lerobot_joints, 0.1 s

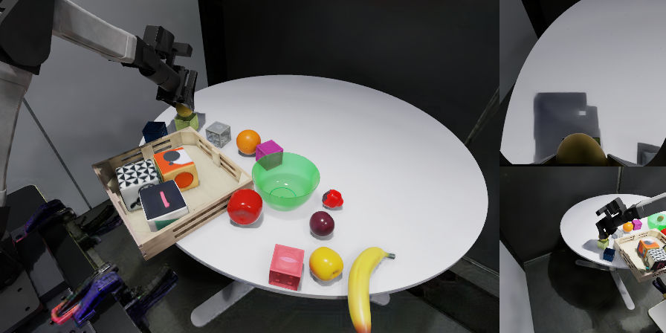R joints 23 132 96 -9 0 0, 528 227 88, 66 28 -70, 40 -92 0, 58. Camera 126 -430 484, 55 52 -65, 68 -73 0
{"j1.pos": 23.3, "j2.pos": 131.8, "j3.pos": 96.5, "j4.pos": -8.9, "j5.pos": 0.1, "j6.pos": -0.1, "grip.pos": 78}

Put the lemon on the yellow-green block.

{"j1.pos": 23.3, "j2.pos": 132.0, "j3.pos": 96.9, "j4.pos": -9.6, "j5.pos": 0.2, "j6.pos": -0.2, "grip.pos": 95}
